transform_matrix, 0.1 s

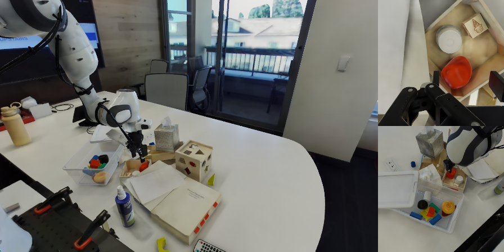R 543 80 109, 1 -2 -100, 17 99 -1, 67. Camera 8 -525 666, 77 45 -45, 50 -87 -1
matrix: -0.985 0.172 0.005 0.543 0.172 0.985 -0.016 0.080 -0.008 -0.015 -1.000 0.109; gripper: 0.067

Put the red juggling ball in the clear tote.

matrix: -0.976 0.217 -0.007 0.552 0.217 0.976 -0.016 0.081 0.003 -0.017 -1.000 0.091
